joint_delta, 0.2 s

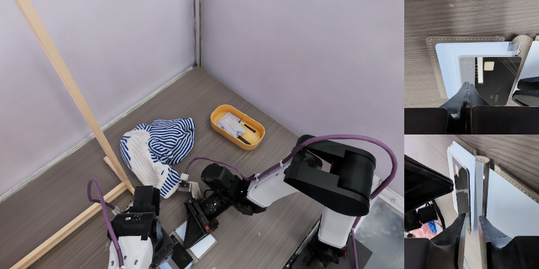R joints 18 107 33 31 -49 50, 267 -63 23, 23 87 -44, -3 -45 -89, 14. L joints -44 127 101 -61 0 -41, 283 1 31, 4 -5 -100, -5 -100 4, 0. Camera 148 6 759, 38 -39 -84, -71 -70 0

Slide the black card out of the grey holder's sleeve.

R507503512500516508499 L497525472530487497501
